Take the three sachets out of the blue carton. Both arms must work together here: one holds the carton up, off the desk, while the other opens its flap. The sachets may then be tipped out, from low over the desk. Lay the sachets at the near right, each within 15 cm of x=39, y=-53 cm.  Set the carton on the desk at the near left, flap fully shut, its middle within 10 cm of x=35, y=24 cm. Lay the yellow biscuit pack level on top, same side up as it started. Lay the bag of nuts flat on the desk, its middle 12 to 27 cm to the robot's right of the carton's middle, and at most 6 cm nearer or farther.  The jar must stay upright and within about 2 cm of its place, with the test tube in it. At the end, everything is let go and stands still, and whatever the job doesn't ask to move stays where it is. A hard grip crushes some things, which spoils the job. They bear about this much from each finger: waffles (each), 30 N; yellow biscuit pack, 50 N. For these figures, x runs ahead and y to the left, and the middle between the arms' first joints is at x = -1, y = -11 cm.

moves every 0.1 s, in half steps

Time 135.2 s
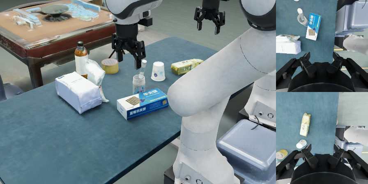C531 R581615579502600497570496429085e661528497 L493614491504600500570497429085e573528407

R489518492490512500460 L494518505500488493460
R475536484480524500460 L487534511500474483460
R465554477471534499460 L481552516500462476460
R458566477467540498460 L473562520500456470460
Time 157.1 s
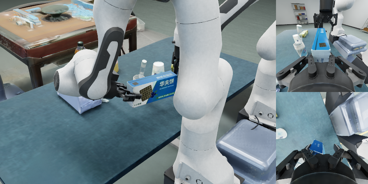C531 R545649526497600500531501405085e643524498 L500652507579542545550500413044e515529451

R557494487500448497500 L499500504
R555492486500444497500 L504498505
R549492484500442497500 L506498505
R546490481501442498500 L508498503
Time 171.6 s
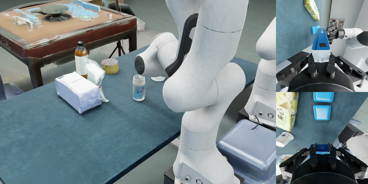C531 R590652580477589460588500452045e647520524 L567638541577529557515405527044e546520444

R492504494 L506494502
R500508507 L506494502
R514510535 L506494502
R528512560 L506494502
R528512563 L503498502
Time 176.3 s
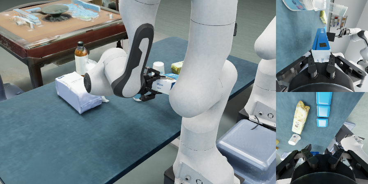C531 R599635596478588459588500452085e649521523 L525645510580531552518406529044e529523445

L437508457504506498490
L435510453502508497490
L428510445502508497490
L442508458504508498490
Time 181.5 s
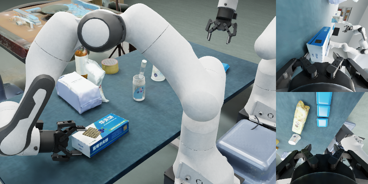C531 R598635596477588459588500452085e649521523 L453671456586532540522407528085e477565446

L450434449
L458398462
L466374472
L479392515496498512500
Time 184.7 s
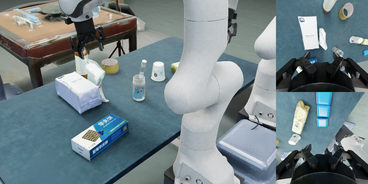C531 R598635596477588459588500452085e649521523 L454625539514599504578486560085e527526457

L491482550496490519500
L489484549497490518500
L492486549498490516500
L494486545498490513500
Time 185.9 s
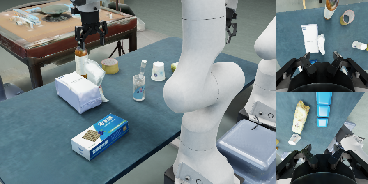C531 R598635596477588459588500452085e649521523 L453622550502600498579500562085e528528462

L496494512502492504500
L498494513503492502500
L499494512503492502500
L499494512503494502500
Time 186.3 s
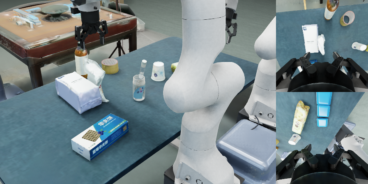C531 R598635596477588459588500452085e649521523 L453621550501600499578500563085e528528463

L499496509503496502500
L498498503
hold
hold
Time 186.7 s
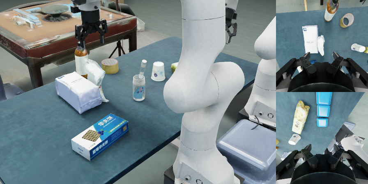C531 R598635596477588459588500452085e649521523 L453621551500600500576500564085e527528462

hold
hold
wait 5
L500530497
L498560499
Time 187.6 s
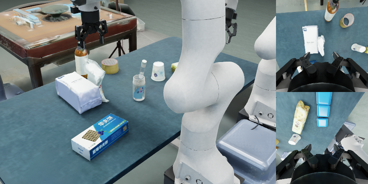C531 R598635596477588459588500452085e649521523 L452622551500600500576500564085e527528463

L498586499500504500500
L497572500
L498578503
L498578503
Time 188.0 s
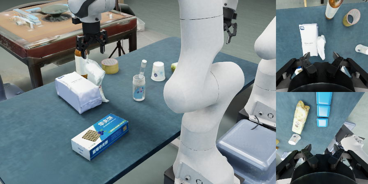C531 R598635596477588459588500452085e649521523 L452634551499600499577501564085e526530465

L498566503
L496566502
L498562503
L498554503
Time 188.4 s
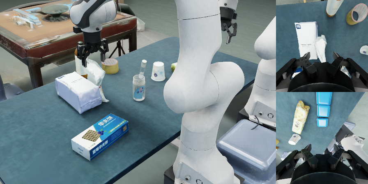C531 R598635596477588459588500452085e649521523 L452644551499600499577502564085e524532468

L498546503
L499530504502504497460
L498514506502504497460
L498504506502504497460
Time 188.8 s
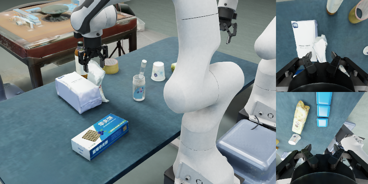C531 R598635596477588459588500452085e649521523 L452649551499600498577502563069e523533470

L498500506502502497460
L498500506502502497460
L498500506502502497460
L498500506502502497460
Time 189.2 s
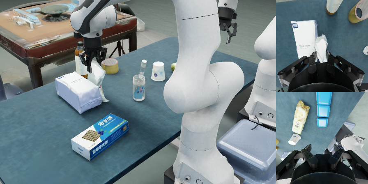C531 R598635596477588459588500452085e649521523 L452648551499600499578502563034e523533470

L500500507502500497463
L501500506502500497471
L501502506501500498473
L501502506501500498473
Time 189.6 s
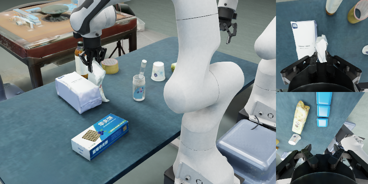C531 R598635596477588459588500452085e649521523 L452648551500600500578500563027e522533470

L499502504500500500473
hold
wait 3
L506482505
L511462508
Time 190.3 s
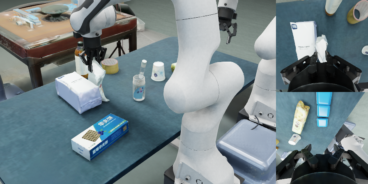C531 R598635596477588459588500452085e649521523 L452648552500600500578500562027e522533470

L519436514
L527412514
L532392514
L535380510
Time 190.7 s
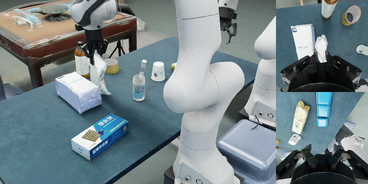C531 R598635596477588459588500452085e649521523 L455640556501600501579499561027e524532469

L527406500
L519436491
L509466484496496502490
L504484481496494502490
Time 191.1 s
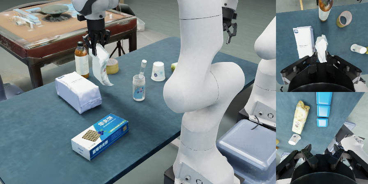C531 R598635596477588459588500452085e649521523 L457631558501600502579498561027e526530467

L504486481496494502490
L503486482
L502486484
L502490487
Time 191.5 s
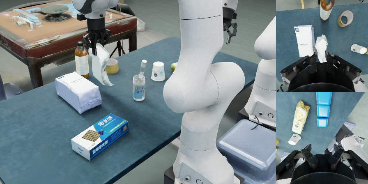C531 R598635596477588459588500452085e649521523 L457631557501600500578499563027e526530467

L503494490
L502500494
L502502497
hold
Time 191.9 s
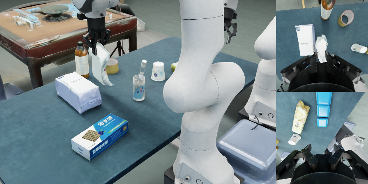C531 R598635596477588459588500452085e649521523 L458630555500600500578500563027e527529465

L499504502
L498502503
L496500505
L496500505
L496500505
L496500505
L496500505
L496500505
L496500505
L498500503
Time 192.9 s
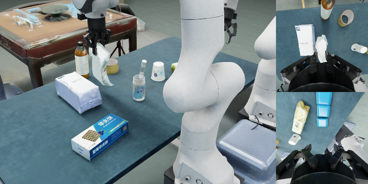C531 R598635596477588459588500452085e649521523 L458630556500600500578500563027e527529465

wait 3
R487510515502510497500 L519486487496502505490
R475522531506518495500 L540470472491502509490
R464532543508524493500 L562456459489502512490
R471530533504518495500 L561460458491500509490
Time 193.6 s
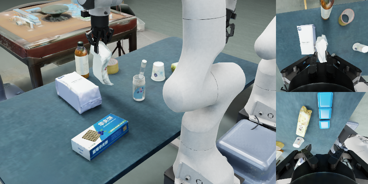C531 R595636600475590465583501445085e648520524 L461627555495600497578506562027e530527463

R469534536502518494500 L569456446491500509490
R467536542501520491500 L572456436490498510490
R460538552504524491500 L577456428487498511490
R465530541501518491500 L566466439490498507490
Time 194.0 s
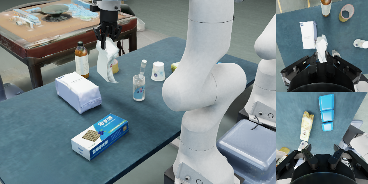C531 R592641605474592470576500435085e644520528 L469620549489599493578513562027e536524455

R461532546501518491500 L572476436487500511490
R458532551504520491500 L575484428485500514490
R455536559504524491500 L583490420481500519490
R463530547503518492500 L568494433487500515490
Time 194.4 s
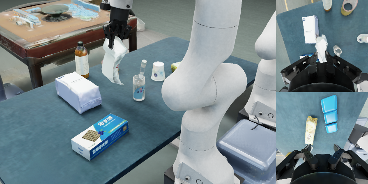C531 R588644610474593475570500428085e639520531 L477618543483598488577521560027e540521449

R463534547503518492500 L569500432485500517490
R460536552504522491500 L567506425484500518490
R453538557504524491500 L574514415480500520490
R461532546503518492500 L561512430485500517490
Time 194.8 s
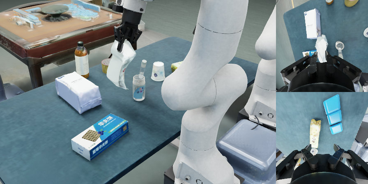C531 R583648616474595481560501420085e634521536 L487619535473594480574534558026e545520441

R460534548501518491500 L561516430484500518490
R458536554504520491500 L560518425482500521490
R454540560505524489500 L564524418480500525490
R460534548503518492500 L552518432484500518490
